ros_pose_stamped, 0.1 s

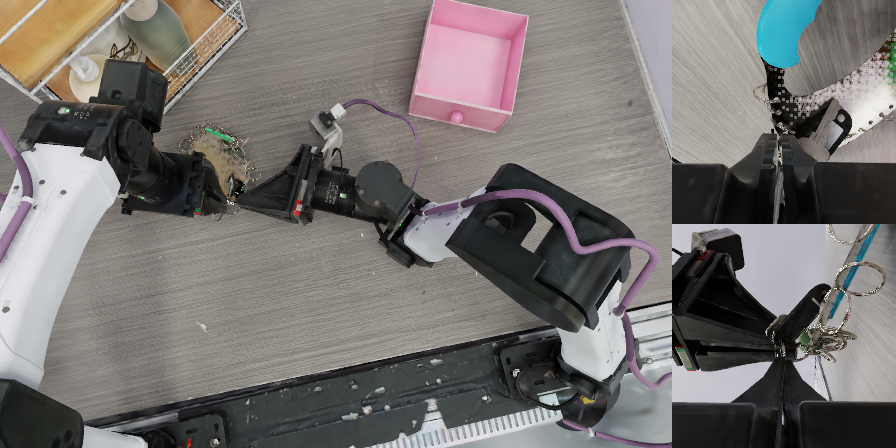R 315 102 100, 44 90 -4, -3 -3 -100, 1. L 319 151 103, -3 -8 -100, 94 -33 0, 2. Camera 149 21 745, 16 -4 -99, -21 -98 1
right_pose: {position: {x: 0.3153, y: 0.1025, z: 0.0995}, orientation: {x: -0.701, y: 0.168, z: -0.148, w: 0.677}}
right_gripper: {position: 0.0014}
left_pose: {position: {x: 0.3190, y: 0.1505, z: 0.1028}, orientation: {x: 0.814, y: 0.579, z: -0.036, w: 0.023}}
left_gripper: {position: 0.0024}

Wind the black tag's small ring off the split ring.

right_pose: {position: {x: 0.3138, y: 0.1039, z: 0.0980}, orientation: {x: -0.702, y: 0.166, z: -0.144, w: 0.677}}
right_gripper: {position: 0.0000}
left_pose: {position: {x: 0.3282, y: 0.1490, z: 0.0999}, orientation: {x: 0.861, y: 0.507, z: -0.039, w: 0.014}}
left_gripper: {position: 0.0000}
